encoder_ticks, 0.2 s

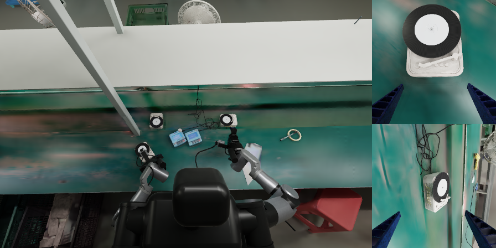R joints -18 -53 36 -104 -1 41 -113, 495 -284 119, 78 8 -62, 62 -5 78, 102. L joints -3 23 -25 -116 -15 86 23, 340 273 55, 47 35 -81, 59 -81 -1, 103. Camera 45 6 1254, 43 1 -90, -2 -100 -2
1838,1446,2460,870,2037,2520,760,102,2017,2305,1761,731,1881,3032,2305,103

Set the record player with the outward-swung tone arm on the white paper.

1838,1446,2460,870,2037,2520,760,103,2012,2307,1766,748,1887,3018,2305,103
